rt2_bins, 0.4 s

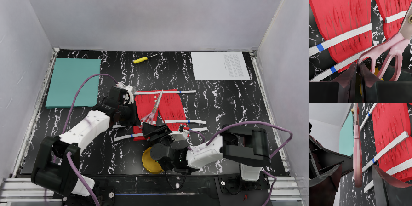R 232 59 100, 98 13 -17, -10 -42 -90, 50. L 270 104 86, 36 -51 -78, -25 -86 45, 6. Camera -171 92 945, 52 -7 -85, -10 -100 2

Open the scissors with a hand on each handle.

0 131 128 128 127 129 127 120 128 128 128 128 128 128 255
